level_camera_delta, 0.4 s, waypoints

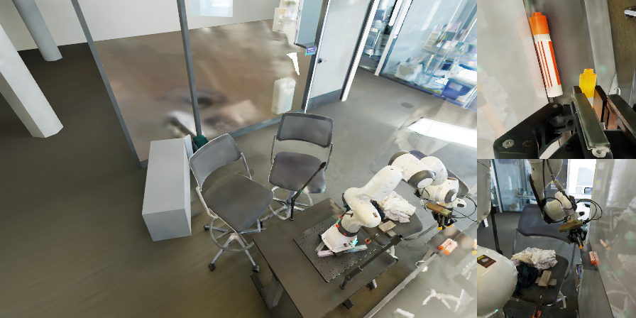R 1310 1296 809, 15 91 -38, -26 41 88, 17. Camera 1484, 0 66 75, 100 0 0

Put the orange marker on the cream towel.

R407515648521544496483
